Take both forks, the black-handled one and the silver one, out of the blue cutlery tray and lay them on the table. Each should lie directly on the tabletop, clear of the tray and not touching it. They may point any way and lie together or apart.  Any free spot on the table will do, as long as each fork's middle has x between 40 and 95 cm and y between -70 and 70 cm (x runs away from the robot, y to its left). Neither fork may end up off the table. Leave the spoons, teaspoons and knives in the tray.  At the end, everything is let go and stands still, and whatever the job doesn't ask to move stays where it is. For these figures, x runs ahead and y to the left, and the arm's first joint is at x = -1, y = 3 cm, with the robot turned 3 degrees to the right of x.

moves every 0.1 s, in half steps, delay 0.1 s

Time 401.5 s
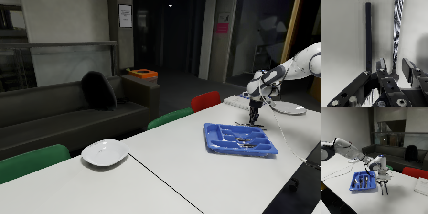C521 R657641559500600501484501401037e676525451

R527378473496500499540
R529406468494500499536
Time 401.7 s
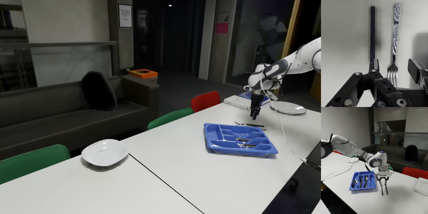C521 R658631560500600502484502401056e676520449

R522444465494500499527
R516470468494500499517
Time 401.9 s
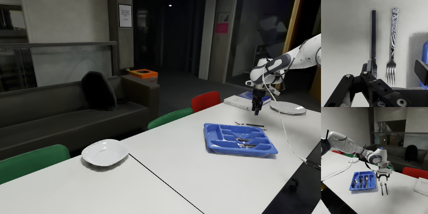C521 R659624560500600502484502401075e677517447

R513486469494500499508
R511490472
